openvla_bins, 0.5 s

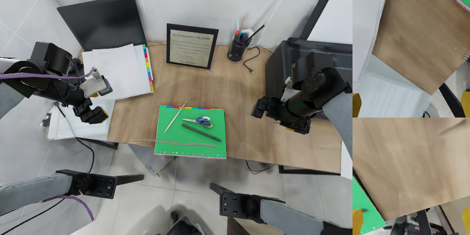R 322 8 482, 15 26 95, 89 38 -24, 92. L -273 -45 518, 29 18 94, 54 78 -31, 92. Camera 628, -5 -34 -94

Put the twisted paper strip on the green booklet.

139 128 125 128 128 127 255 128 128 128 128 128 128 254
